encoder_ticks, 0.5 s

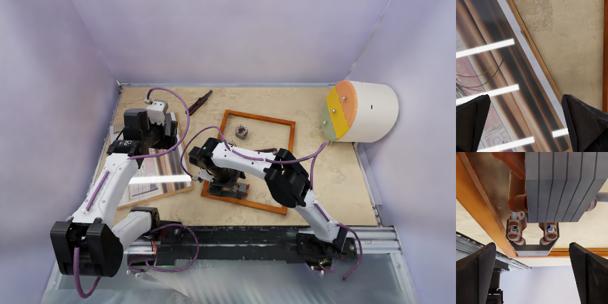R joints 65 136 112 -82 6 -17, 179 9 48, -4 -29 -96, 99 -14 0, 78. L joints 2 59 43 -24 7 5, 302 299 167, 75 -9 -65, -12 -99 0, 78. Camera -118 30 856, 48 4 -88, 9 -100 0
2785,3595,3326,1119,2121,1857,78,2075,2720,2543,1769,2125,2109,78

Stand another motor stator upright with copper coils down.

2785,3610,3319,1133,2122,1857,78,2075,2720,2543,1769,2125,2109,78
